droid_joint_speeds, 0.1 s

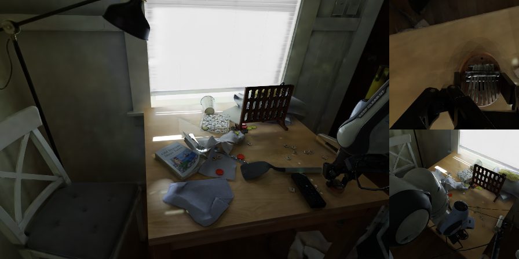R joints -19 12 -14 -155 11 166 4, 320 -229 31, -2 1 -100, 73 68 0, 52. Camera 282 607 646, 58 -62 -53, -72 -70 3

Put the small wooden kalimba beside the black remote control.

[-0.16, 0.10, 0.19, 0.02, 0.21, 0.10, -0.16, 0.86]
